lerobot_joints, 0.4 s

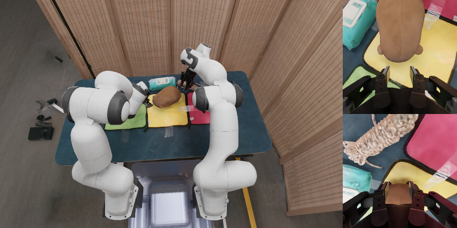R joints 3 52 1 -71 24 107 7, 687 -118 83, -25 39 -89, -85 -52 1, 40. L joints -14 16 2 -135 -69 159 64, 536 119 100, 26 -40 -88, -85 -53 -1, 40. Camera -190 -37 1149, 52 1 -86, 0 -100 -1
{"right_j1.pos": 2.7, "right_j2.pos": 52.1, "right_j3.pos": 1.4, "right_j4.pos": -70.8, "right_j5.pos": 24.1, "right_j6.pos": 107.5, "right_j7.pos": 6.5, "right_grip.pos": 48, "left_j1.pos": -14.2, "left_j2.pos": 15.6, "left_j3.pos": 1.6, "left_j4.pos": -135.2, "left_j5.pos": -69.1, "left_j6.pos": 158.7, "left_j7.pos": 64.2, "left_grip.pos": 47}

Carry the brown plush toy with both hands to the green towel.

{"right_j1.pos": 3.2, "right_j2.pos": 51.7, "right_j3.pos": 3.2, "right_j4.pos": -76.8, "right_j5.pos": 24.8, "right_j6.pos": 113.1, "right_j7.pos": 6.2, "right_grip.pos": 48, "left_j1.pos": -14.4, "left_j2.pos": 24.6, "left_j3.pos": -0.8, "left_j4.pos": -128.8, "left_j5.pos": -73.0, "left_j6.pos": 160.9, "left_j7.pos": 67.2, "left_grip.pos": 47}
